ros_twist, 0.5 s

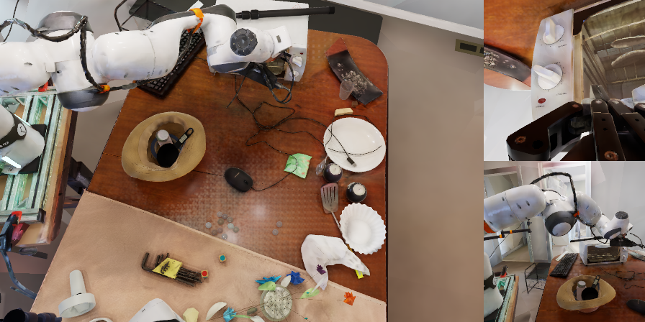R 861 275 190, 43 54 -72, -80 60 -2, 0. Camera 660 -554 1078, 4 43 -90, 100 -8 0

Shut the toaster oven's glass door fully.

twist: {linear: {x: 0.006, y: 0.025, z: 0.002}, angular: {x: 0.00, y: 0.00, z: 0.01}}
gripper: {position: 0.000}
